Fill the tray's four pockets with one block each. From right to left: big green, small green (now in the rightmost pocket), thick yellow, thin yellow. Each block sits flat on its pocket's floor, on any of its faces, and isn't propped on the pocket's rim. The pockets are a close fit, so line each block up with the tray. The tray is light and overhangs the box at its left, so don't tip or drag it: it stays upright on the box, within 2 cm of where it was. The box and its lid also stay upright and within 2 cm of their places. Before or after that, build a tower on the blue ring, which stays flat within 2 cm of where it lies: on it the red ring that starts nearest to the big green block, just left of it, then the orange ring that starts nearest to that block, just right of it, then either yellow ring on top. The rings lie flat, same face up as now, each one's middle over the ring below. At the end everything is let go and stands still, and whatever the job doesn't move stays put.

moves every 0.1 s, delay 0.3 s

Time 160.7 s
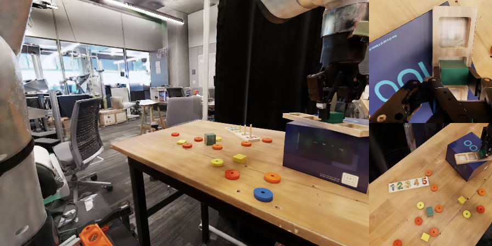C512 R583522353499600499401498484035e473425319

R500502499
R499502499
R498502499
R498502499
R498502499
R498502499
R498502499
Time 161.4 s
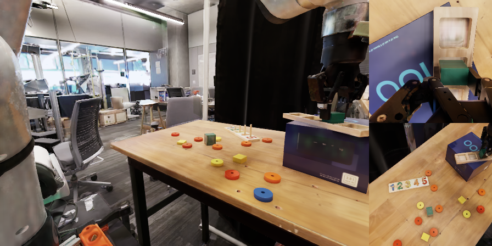C512 R584522353500600500401500484035e473425319

R498502499
R498502499
R498502499
R498502499
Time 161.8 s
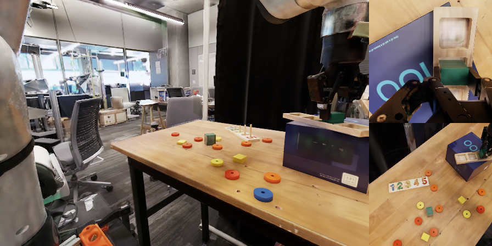C512 R584522353501600500401501484035e472424319

R498499499499499502522
R498497499499499502522
R498497499499499502522
R499496499499499502516
R500483500499499501508
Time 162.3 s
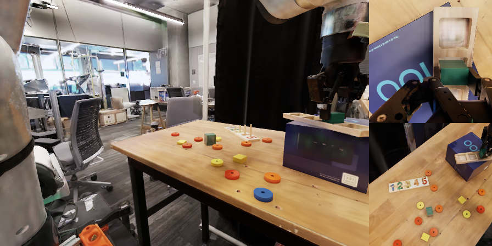C512 R584522353501600500401501484037e472424319

R500472500
R485468516
R469467532
R450479549500499502500
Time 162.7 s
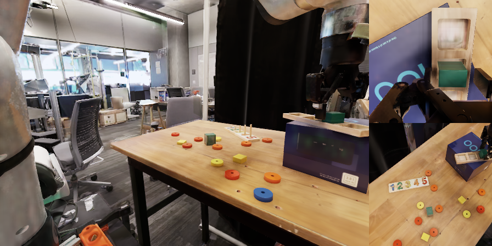C512 R583522353501600500401501484056e472424318

R437492560
R430505562499499502510
R430512561499499501510
R434517559500499500507
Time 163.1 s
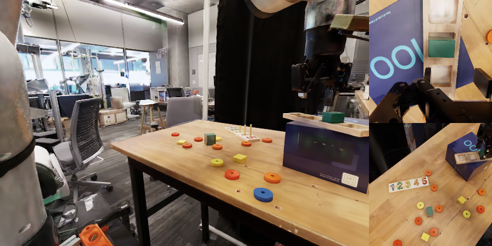C512 R574517365501600500402501482056e467422318

R436519557
R439520555
R442521555500500500500
R447520551
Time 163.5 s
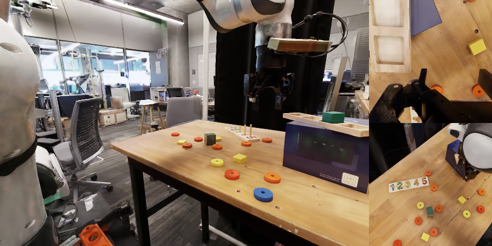C512 R555523383499600499402499480066e461420318

R453519548
R463519542500501499500
R470519538
R478518531
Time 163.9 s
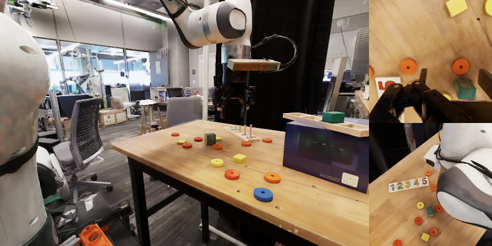C512 R535531400499600500402499478066e457420321

R483515527
R490511521499501500500
R494507517
R499502512
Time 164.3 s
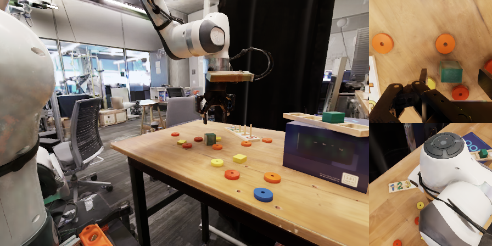C512 R524537410500600500403500478066e456421325

R503499509
R505497508
R505496507
R505496507
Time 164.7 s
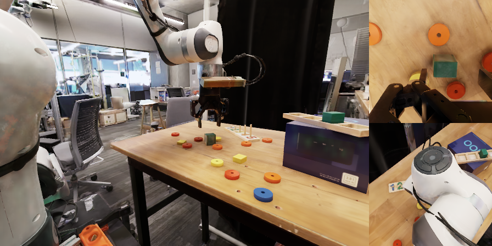C512 R520541413500600500403500477066e456422328

R505496507
R504498505
R502499502
hold
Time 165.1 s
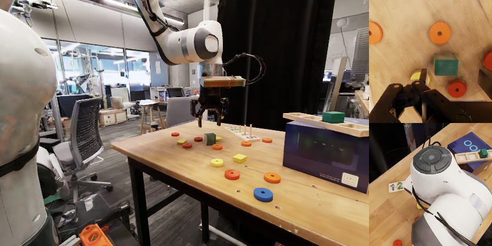C512 R521540414500600500402500478066e456422328

R499500498
R499499497
R499499498
R499499498
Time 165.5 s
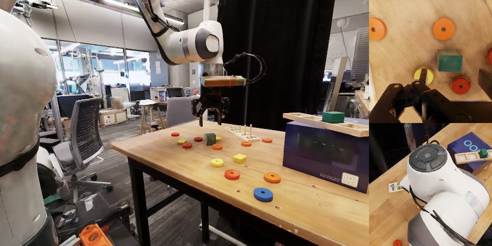C512 R521540416500600500402500479066e456422329

hold
hold
hold
R499507499
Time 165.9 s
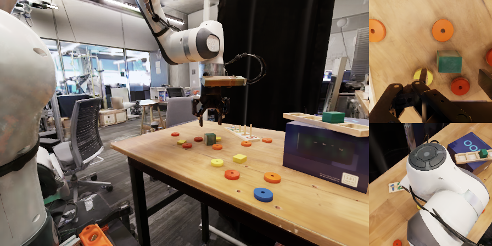C512 R521540415500600499402499479066e457423330

R498515500
R499515500
R499519500
R500519501
R501519502
R501518502503500498500
R501515503503500499500
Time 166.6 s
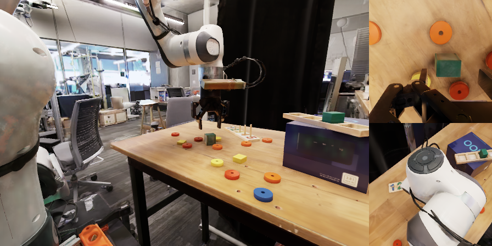C512 R521544415499600497402498479066e457423331

R501514503503500499500
R501513503503500499500
R501512503503500499500
R501510503503500499500
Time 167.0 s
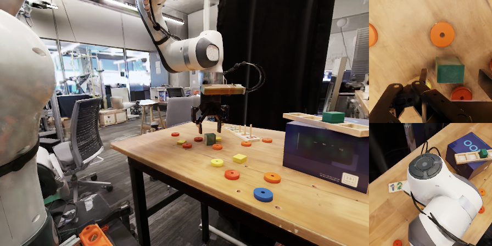C512 R521547415499600497402498478066e458424333

R501507503503500499500
R501505503504500499500
R500504503504500499500
R500504502503500499500
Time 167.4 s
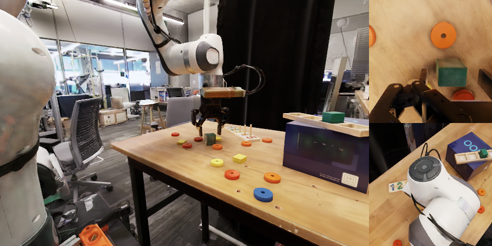C512 R521549415499600497402499478066e459425334

R499504501
R499502500
hold
R500500500501499500460
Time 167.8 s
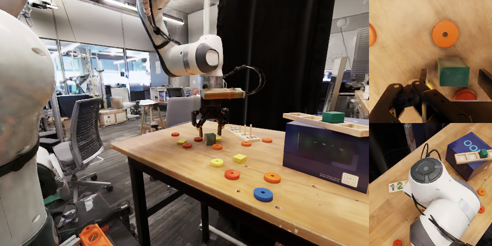C512 R521550415500600499402500479066e459425334

R500500500501499500460
R500500500500500500460
R500501499500500500460
R500500499500500500460
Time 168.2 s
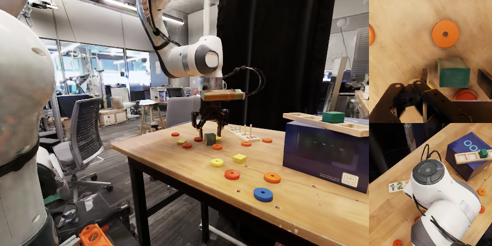C512 R521551415500600500402500479059e459425334

R500500499500500500463
R500500499500500500463
R500500499500500500463
R500490499
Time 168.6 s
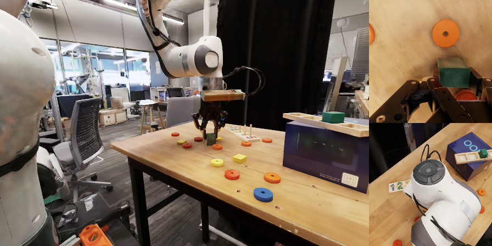C512 R521551415500600500402500478037e459425334

R500479499
R504456498
R508436496
R520420489499498500490
R533412483498497500490
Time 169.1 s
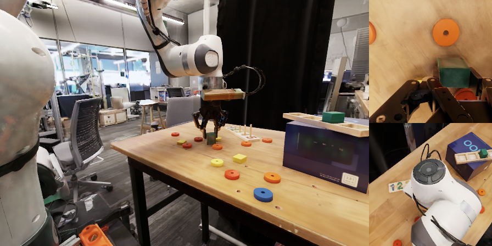C512 R521549416501600501402501478037e458424332

R548418474498496499490
R559428468497496498490
R566444460497496498490
R570456455496495498490
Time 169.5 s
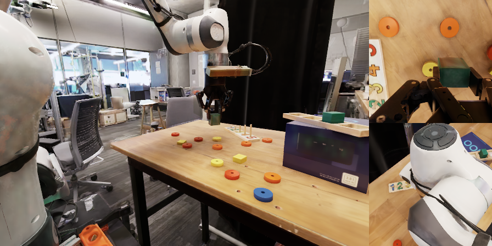C512 R527529415500600504403501477037e456421325

R570469447496495498490
R568477443496496498490
R563487437496497498490
R559494433496498499490
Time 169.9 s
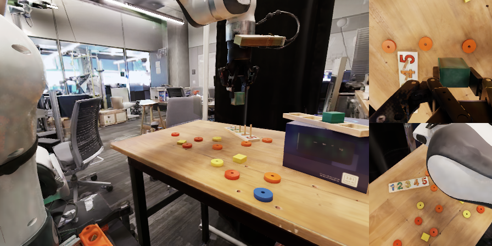C512 R546511403502600505404504473037e458419320

R553498428496499499490
R549499426497500500490
R544498425498502500490
R540498426498504500490
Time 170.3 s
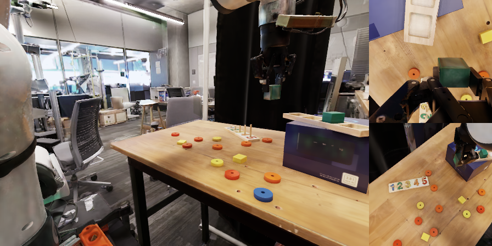C512 R565507384505600505405507471037e462419316

R534498431498507500490
R529498436499509501490
R522503449499509502490
R516508458499508503490
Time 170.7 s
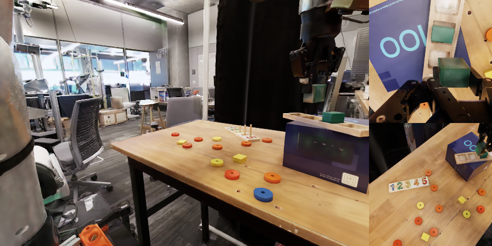C512 R579507359507600504404507473037e465419312

R509518476498506504490
R504525489497503505490
R501524499497501505490
R500521502497500505490
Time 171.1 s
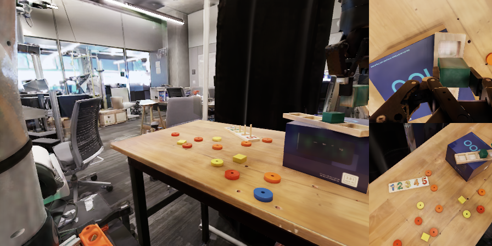C512 R586509341506600503402507483037e467420310

R501512502498500503490
R502504501
R503499502
R503497502
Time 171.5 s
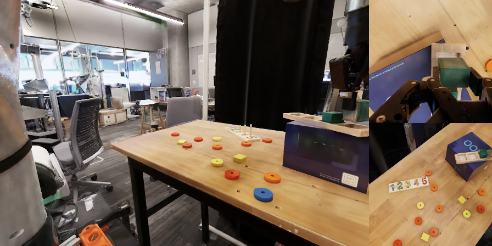C512 R585515340502600501401502483037e470421312

R503497502
R503497501
R502500501
R500504500499500502490
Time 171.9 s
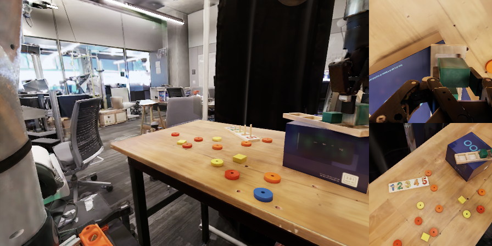C512 R585516340502600501401502483037e470422312

R499507500
R499508500499500503490
R499508499
R499507499
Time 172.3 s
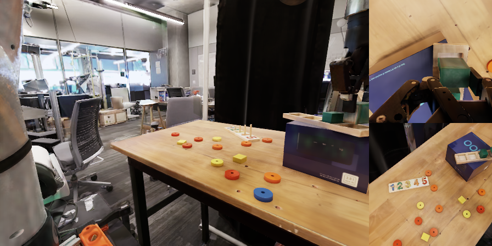C512 R586516340502600501401502483037e471422313

R499505498
R499502498
hold
hold
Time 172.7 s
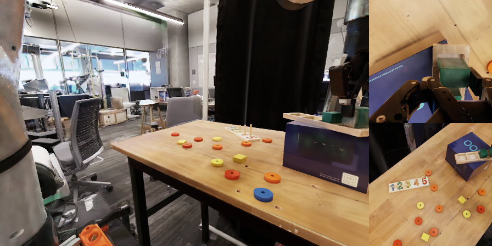C512 R586518341500600500401500483037e472423313

hold
hold
hold
hold
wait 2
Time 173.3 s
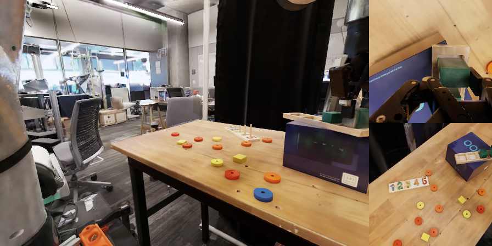C512 R585519340500600500401500483037e472423314

hold
R500503500
R501506500499500501490
R501506500
R501506500
R501504500
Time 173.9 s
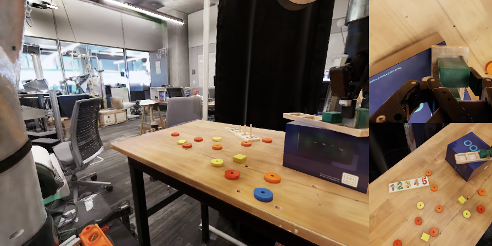C512 R585519340499600500401499483037e472423314

hold
hold
hold
R500500500500500500522
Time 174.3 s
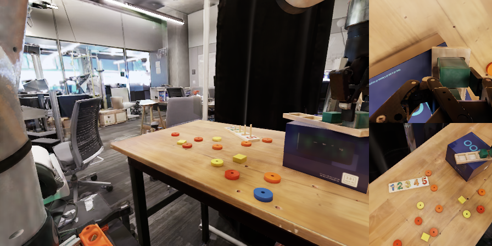C512 R585520340498600499401498483037e473424314

R500498500500500500522
R500498500500500500522
R500498500500500500516
R499487500500500500508
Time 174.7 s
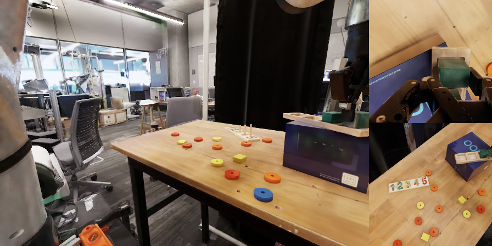C512 R585520340498600499401498483040e473424314

R499477500
R483471512500497500500
R466468523500493500500
R444479538500488499500
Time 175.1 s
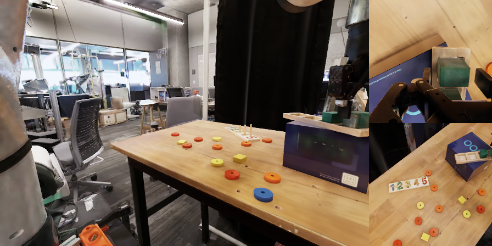C512 R586519340498600499401498483059e473423314

R428490546499484499500
R417507549499482499500
R415519548499481498500
R421531543500482496500
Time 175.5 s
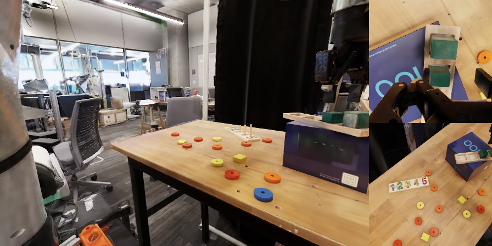C512 R579512348497600500403498476059e469421313

R426540539501482495500
R437546531501484495500
R446550525501484496500
R460549516501486496500
